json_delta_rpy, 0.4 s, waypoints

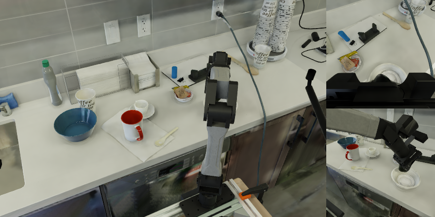R 371 -260 95, 55 -40 -74, -59 -81 0, 45. Camera -475 401 921, 68 -33 -65, -44 -90 -1

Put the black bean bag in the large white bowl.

{"arm": {"position": {"x": -18.0, "y": -9.6, "z": 10.3}, "rotation": {"roll": 0.1, "pitch": 0.1, "yaw": -1.2}, "grip": 0.52}}
